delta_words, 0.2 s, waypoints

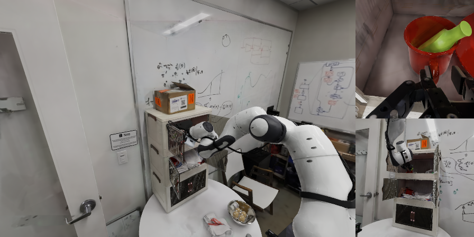R -10 496 981, -55 57 61, 75 2 66, 33. Camera 1105, -1 31 95, 100 2 0

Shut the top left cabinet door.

R right 36 up 21 near 39 tipnear 3 cw 1 tipright 1 close 1
